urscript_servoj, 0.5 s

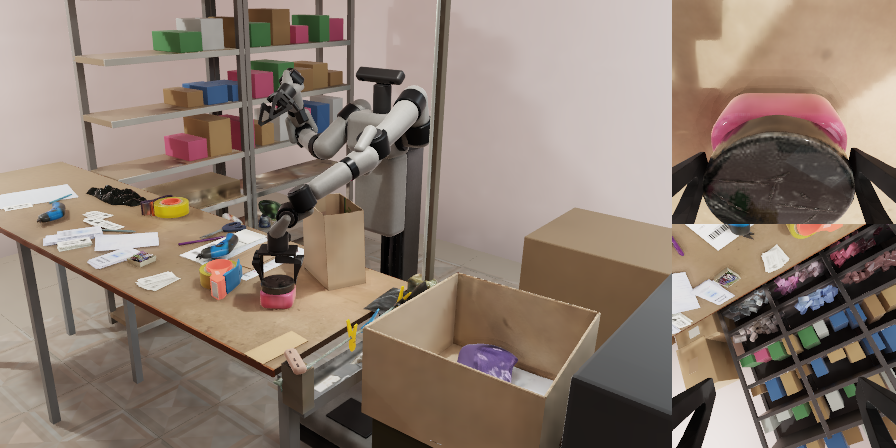R joints 41 76 127 -138 32 -38 -91, 278 -239 420, 78 2 -63, 27 89 38, 90. L joints -70 6 -72 -29 -21 -36 -63, 561 105 61, 1 -1 -100, -62 79 -1, 88. Camera 1629 1280 800, -70 -63 -34, -67 74 0
servoj([0.7148, 1.3209, 2.2091, -2.4132, 0.5551, -0.6545, -1.5968]) # right
rq_move(1) # right
servoj([-1.2160, 0.0968, -1.2568, -0.5003, -0.3580, -0.6207, -1.1059]) # left
rq_move(6) # left

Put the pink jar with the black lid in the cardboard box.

servoj([-1.2947, 0.1454, -1.2958, -0.5618, -0.2622, -0.6741, -1.1676]) # left
rq_move(121) # left
